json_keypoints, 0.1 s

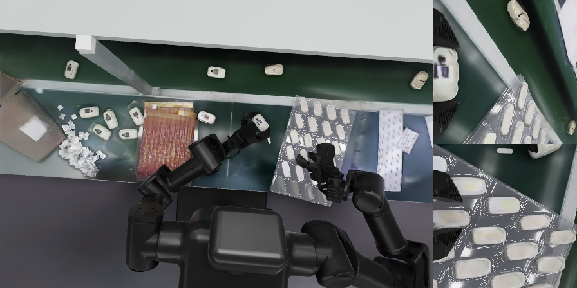R 232 -317 50, 30 7 -95, 24 -97 1, 40. L 371 -129 19, 53 -58 -61, -74 -67 0, 78. Camera 265 67 1007, -1 0 -100, 7 -100 0
{"right": {"points": [196.2, -325.2, 164.1, 225.0, -288.0, 49.7, 239.2, -346.2, 50.0]}, "left": {"points": [307.1, -59.4, 92.6, 334.8, -162.3, 18.9, 407.0, -96.6, 19.0]}}

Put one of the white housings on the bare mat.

{"right": {"points": [196.1, -327.0, 163.2, 224.6, -289.5, 48.8, 239.3, -347.6, 49.2]}, "left": {"points": [306.2, -58.1, 89.8, 328.2, -166.3, 16.1, 411.9, -90.0, 16.2]}}
